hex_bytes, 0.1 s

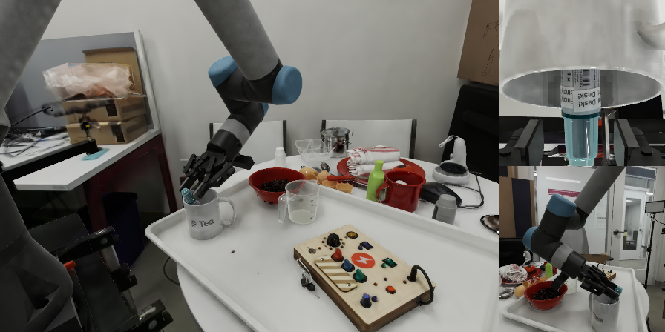R -151 279 546, -55 50 -68, 78 0 -63, 40. Camera 406, -3 39 92, 100 8 0

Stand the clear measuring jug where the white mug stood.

789802785800800800867
